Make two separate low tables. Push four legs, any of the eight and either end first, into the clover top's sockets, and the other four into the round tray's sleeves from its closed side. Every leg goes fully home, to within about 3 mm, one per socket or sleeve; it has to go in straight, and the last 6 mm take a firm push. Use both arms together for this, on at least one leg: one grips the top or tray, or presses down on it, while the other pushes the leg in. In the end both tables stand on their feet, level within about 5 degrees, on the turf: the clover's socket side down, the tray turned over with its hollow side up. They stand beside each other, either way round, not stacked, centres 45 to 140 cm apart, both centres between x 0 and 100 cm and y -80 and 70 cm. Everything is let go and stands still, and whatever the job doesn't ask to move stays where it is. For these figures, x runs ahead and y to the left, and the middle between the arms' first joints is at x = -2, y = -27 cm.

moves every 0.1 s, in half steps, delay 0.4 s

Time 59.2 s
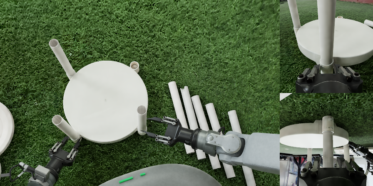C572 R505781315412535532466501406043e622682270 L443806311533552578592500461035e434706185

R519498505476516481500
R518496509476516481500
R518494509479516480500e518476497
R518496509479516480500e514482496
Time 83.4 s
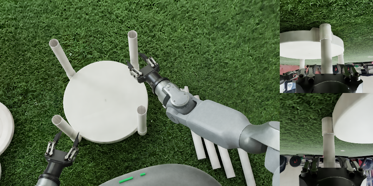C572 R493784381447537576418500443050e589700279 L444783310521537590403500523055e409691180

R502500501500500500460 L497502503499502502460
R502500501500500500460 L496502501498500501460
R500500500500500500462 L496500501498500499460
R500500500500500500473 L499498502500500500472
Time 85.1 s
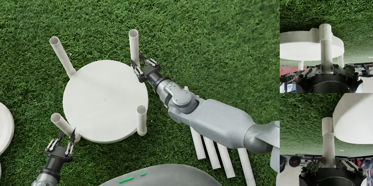C572 R494781380445538574420500441028e593698279 L444781313522539589403500524028e406690183

R549450482495466503490 L508450538494504484490e474482520
R552452479490466506490 L510448538495504482490
R552454479486468506490 L515452537493504481490
R547454480479472509490 L512450539493502481490
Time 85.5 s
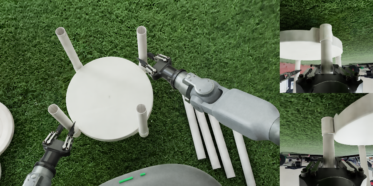C572 R501774377431539561434499425028e606690281 L445774317528540587404505528028e402687184

R542452483477476508490 L512446539493502479490
R537450487473484509490 L516448533491500479490
R533450486469488508490 L512448532491498479490
R523450492469496508490 L510448524490496476490
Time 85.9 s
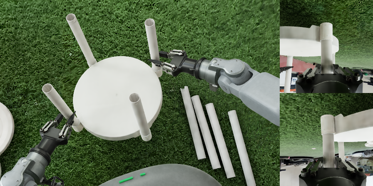C572 R511765372417540538454488412028e615680284 L446765324535541584406519529028e398684188

R515450498469502508490 L508450517489492474490
R506456500467508507490 L501456511487488472490
R501460504469514506490 L501462504487486472490
R497468503469514506490 L500476500487484472490
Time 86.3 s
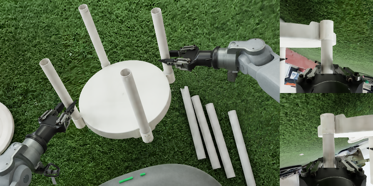C572 R518756367411541519465465413028e619674286 L449756330541542581411536526028e396683191

R498476501469514508490 L502484501485486471490
R499488504469516508490 L502496501485486471490
R497496503469514506490 L500500500485484471490
R498504501469514506490 L502512499484484469490
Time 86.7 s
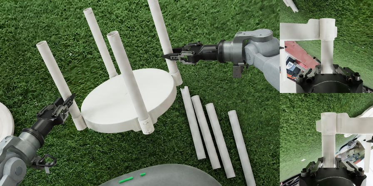C572 R520749367410542515461444427028e621671286 L449748332542541581418556514028e396682190

R497508503469516508490 L500514500486486469490
R497514503467516507490 L499518504485486471490
R496514507469516508490 L500522506485484471490
R500504515471518508490 L503512513485484471490
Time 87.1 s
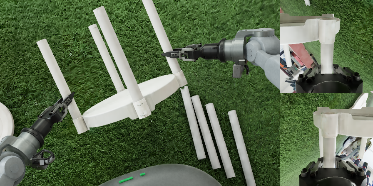C572 R520748367411542515457427447028e622671285 L449747332542541581432573498028e398684188

R501498517471520506490 L504504516485484471490
R502480521473522509490 L504484524487484472490
R504464524475522509490 L505474526487486472490
R508458525475522509490e520472502 L508464529489486474490
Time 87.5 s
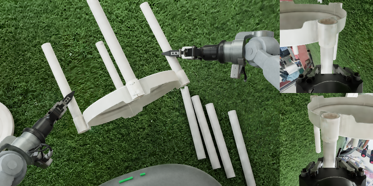C572 R521752368411542517455415472028e621673285 L449751333542541581451585483028e402688188

R507456527475522509490e521466506 L510460532491486475490
R511468522475522508490 L510460532491486473490
R511470520475522508490 L508464531491486475490
R508466523475522509490 L510468530491486475490
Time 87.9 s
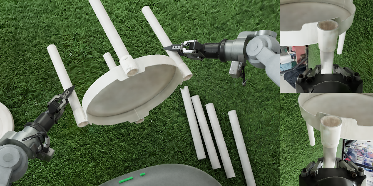C572 R522749372412541522457410498028e622674283 L450748337541541581472590468028e406692190

R509464527476522512490 L510470530491486475490
R509472525476522512490 L510474530491488475490
R510478524476522512490e510482503 L510474532492488475490
R508478525478522512490e508484502 L508480531492488477490
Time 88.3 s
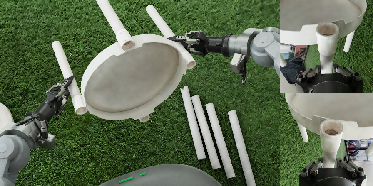C572 R524743377414542529464410523028e625669283 L451742343540541582493591458028e410696193

R508482523476522512490 L508486529490488476490
R506484522475522514490 L508488529490488476490
R508482525477522514490 L508488529492488477490
R508486523477522514490 L508490529492488477490
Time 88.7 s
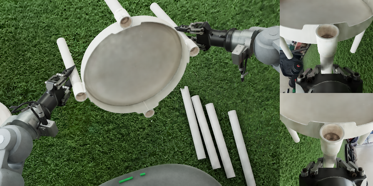C572 R527738382416540536478414545028e627667282 L453737349540539583514587452028e415700197

R508486523477522514490 L508492529492488477490
R508488525477522516490 L510492530491488479490
R507486527477522516490 L510494530491488479490
R508492525477522516490 L508494531494488478490
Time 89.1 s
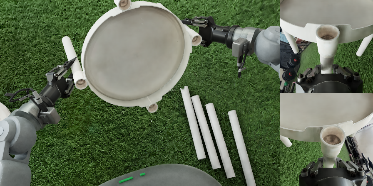C572 R529736387419540542495423563029e628666282 L455735355539539583532579448028e420703202

R505492526479522517490 L508496531494490478490
R507494527479522517490 L507500533492490477490
R508492529480524519490 L507500533492488477490
R508494529480524519490 L509502534492488477490
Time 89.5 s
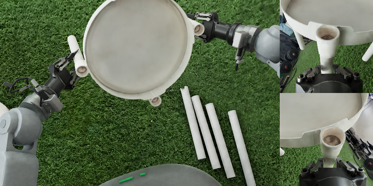C572 R532735392422539549515436575029e628666281 L456734361538538584549569447028e425706207

R510500530481524517490 L511502536492488477490e514502533
R509500534483524518490 L510504540492488477490e511500536
R513500537482526520490 L512510539491490479490
R514502539484528520490 L515514542492488477490
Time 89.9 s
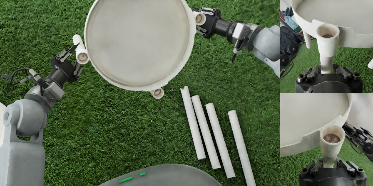C572 R534735397426539555535452580028e627668281 L458734368537537585563557448028e431708213

R514502539486528521490e481532495 L512514545492488475490
R515510542486528519490e474538495 L511516549491488475490e510494544
R516512546488528520490 L513520551491486475490e503490549
R521516552490530520490 L517528557492488475490
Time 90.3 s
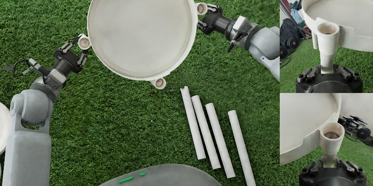C572 R537737403432538563555470578028e625671281 L460735376535537586576542451028e435709220

R524526555489532518490 L521536558492488475490
R523534552491530516490 L519542559492486475490
R519536551496528513490 L515544558492488477490e508480560
R516532540497522510490 L512538545495492482490e490478551
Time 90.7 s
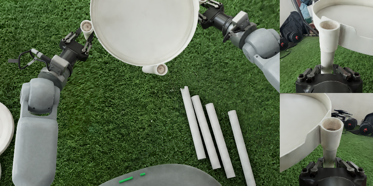C572 R541740411441536572573486567028e620678280 L462738386534535587587525457028e439708229

R508540529498516508490 L508548531497494489490
R509546525500512506490 L508556523496494491490
R509546521499510504490 L507558519494496490490
R501538513 L501544513497498495490e489482530
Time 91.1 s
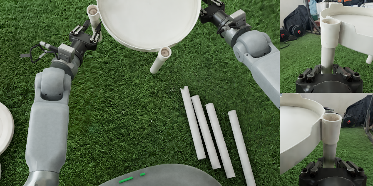C572 R546747421453535581586497551028e612684282 L466746398532534588593507464029e445706241

R498528508 L497536503e480486519
R498526501 L499532498
R499520502e477512500 L499528498
R499512504e481510501 L500518500
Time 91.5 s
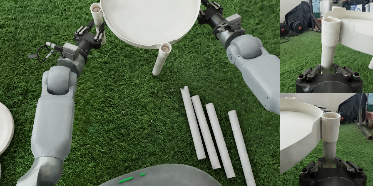C572 R548757425458535584590500544028e605689284 L467756403531534589594500466029e446703249

R501514502 L501520498
R501516502 L501522496e487492509
R501514502 L501522496e485490510
R499514502 L501520498
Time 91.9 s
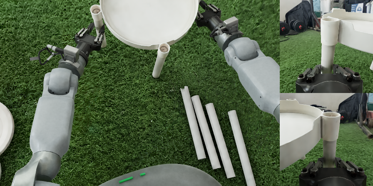C572 R548761425458535584590500545028e600691285 L467760403531534589594500467029e444700252

R500512500 L499518498
R500506500 L499512496
L501506496
L501504498
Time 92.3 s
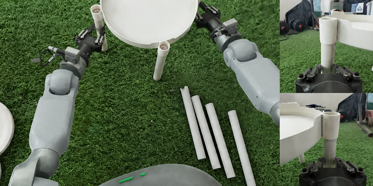C572 R548764425458534584590501544028e598692285 L467763403531534589594500467028e443699254

L501504498
L501504498
hold
hold
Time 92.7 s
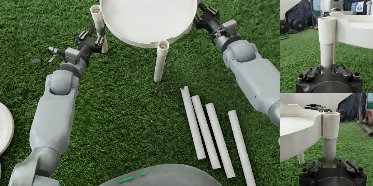C572 R548765425458535584590501544028e597692286 L467765403531534589594500467028e443699254

L501502498500500500532
L501502498500500500532
L500502500500500500528
L500500500500500500511
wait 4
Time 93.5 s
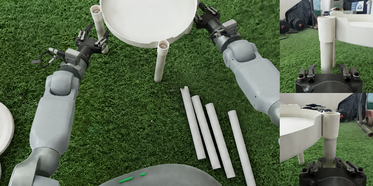C572 R548765425458535584590501544028e597692286 L467765403531534589594500467057e443699254

L494492484
L487486465
L479478448
L479468442
L487472459e457510446
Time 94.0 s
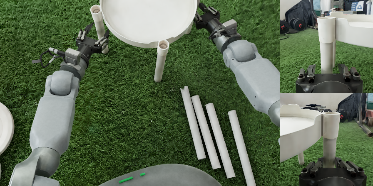C572 R548765425459535584590501544028e597692286 L467765402531534589594500467059e442699253

L482478460496500507481e450500455
L475488447489504516481
L471486442491504516486
R510498503 L468486443491504518500
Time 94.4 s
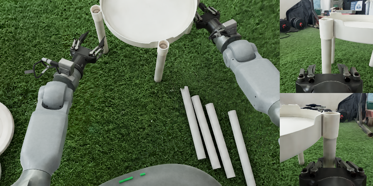C572 R548765425459535584590501544028e597692286 L463762392531535588594500467059e436704240

R519496507 L471490442488504520500
R528494510 L468488443486504519500
R536494512502506501490 L469490441486504519500
R541494516502510501490 L467490441488504520500
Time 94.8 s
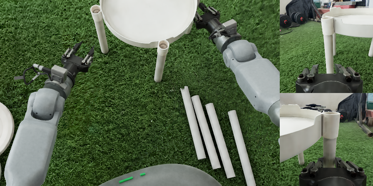C572 R548765425458535584590501544028e597692286 L456761381528545585594507466041e425703230

R541496516500512500490 L467494441486504519500
R546496515499516502490 L467494441486504521500
R548496515499518502490 L466492443488504522500
R546498513499518502490 L469494441486504519500
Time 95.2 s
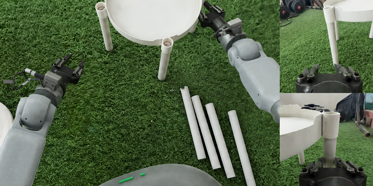C572 R553765427460534585591500542028e598691286 L448761368522557579591517462040e416701221

R540496511500516500490 L467496441486502519500
R539496511502518501490 L465498440488502520500
R539496511501518502490 L467500439488504520500e411416506
R522498504499510502490 L479500463492504512500e420420519
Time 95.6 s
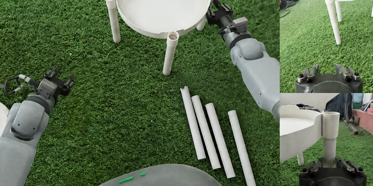C572 R563765430470535589595500532028e598691286 L440761356514569572587526458040e408696215

R526498505499510502490 L471504463493504517500
R537496508501514502490 L473510449491502516500
R547498509501516502490 L458510441490502522500
R528498506500510500490 L477506464494502515500e463436523
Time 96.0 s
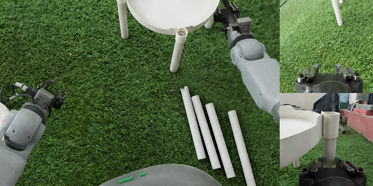C572 R571765432481535592598500520028e598692285 L433761344505576565583533455040e396686213

R528498506500506500490 L479510463494502513500
R537496508501504502490e496502501 L466514451496500515500
R554496509501506502490e496502501 L456518442495502519500
R538496506499506502490 L477514463495502511500
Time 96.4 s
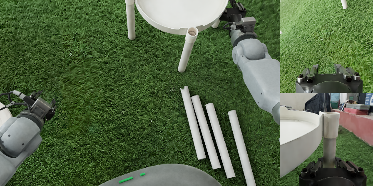C572 R579765433489535593599500512028e598692285 L426762335496579561578541452040e385670216

R531496507500504500490 L476514466499500512500
R538494506502504501490 L464520457500498516500
R554494507 L458532441497498518500e494486492
R538496506 L475518464499500512500
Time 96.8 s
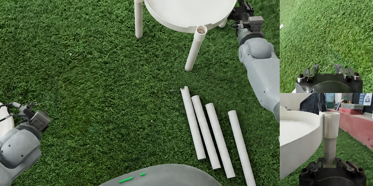C572 R586765434492535593600500508028e597692285 L419766326487581558573547450040e381663217

R538494506500506500490 L476518468499500510500
R540494505501506502490 L465524461502500515500
R553494504502506501490 L457536444499498518500
R541494503 L471524461499498510500e498496501
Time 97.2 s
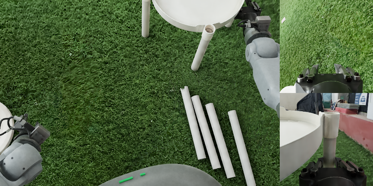C572 R594765435494535594600500506028e598691286 L412770317478579557567555450040e380661216

R534494503500504500490 L470522465501498511500e498494506
R537496502499504502490 L459524460501498517500
R549494501501506502490 L457536446499498518500
R537494502 L474524466499500510500
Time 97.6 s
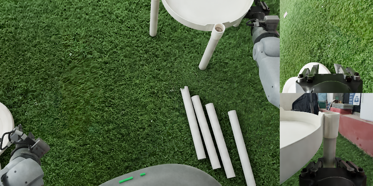C572 R602765435497534594600500503028e598690288 L406774309470576557562562451040e380661214

R528496504502504501490 L470524465499500510500
R526496503500504500490 L459526460502498515500
R529500502500504500490 L455536444501498519500e507516504
R520498502 L475524464501500513500e504508514
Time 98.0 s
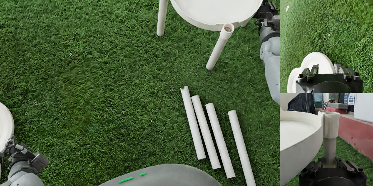C572 R609765435499535594600500500028e598689289 L399779301461572558555568452040e380662213

R517500499502504501490 L474528468499500510500
R515502500 L464534467503498513500
R516502500 L462538456500498515500
R510502501499502502533 L478546473500498508500
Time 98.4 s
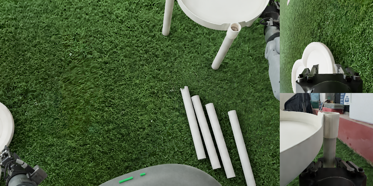C572 R615765435502535594600500498028e598688291 L392784293454567558548574453040e382664213

R500500500499502502533 L488554490
R496500501499500502529 L493536496e515520521
R494500500499498502510 L490510497e504504516
R499498481 L497498503
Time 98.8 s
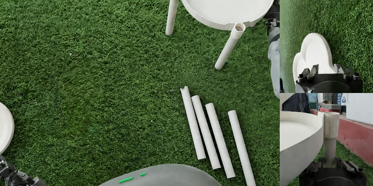C572 R618765435503534594600500497029e597687292 L386791286448562559542578455040e384668213

R498494462
R494490453
R490482460
R488484468e531512448 Le500496516
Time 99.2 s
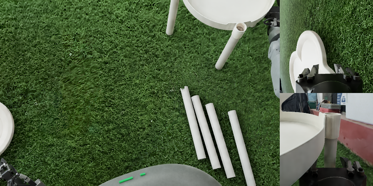C572 R618765435503534594600501496060e598687291 L385796285447562558542579455040e386672216

R492488475e520510460 Le500496521
R495490480
R497492482
R497496482
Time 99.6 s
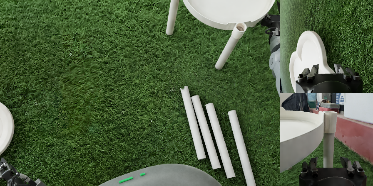C572 R618765426503535594600500496060e608690278 L385796285447562558542579455040e386672216

R498496485
R498498485 Le500496521
R498496485 Le500494523
R497498487
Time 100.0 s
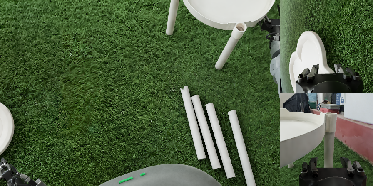C572 R617763421503534594600501496060e611691272 L385796285447562559542579455040e386672218

R497498495
hold
hold
hold
